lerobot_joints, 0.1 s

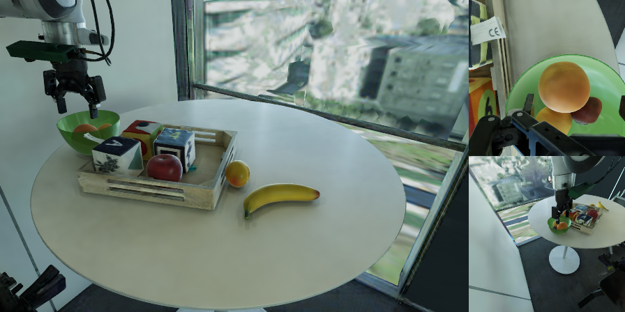R joints 9 22 21 -112 -8 128 16, 514 291 109, -10 -2 -100, -35 94 1, 88. Camera 166 -416 398, 72 48 -50, 57 -82 3
{"j1.pos": 9.2, "j2.pos": 22.4, "j3.pos": 21.0, "j4.pos": -112.4, "j5.pos": -7.7, "j6.pos": 127.8, "j7.pos": 15.8, "grip.pos": 100}

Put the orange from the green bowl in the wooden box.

{"j1.pos": 9.3, "j2.pos": 22.3, "j3.pos": 20.8, "j4.pos": -112.6, "j5.pos": -9.3, "j6.pos": 128.8, "j7.pos": 15.8, "grip.pos": 100}
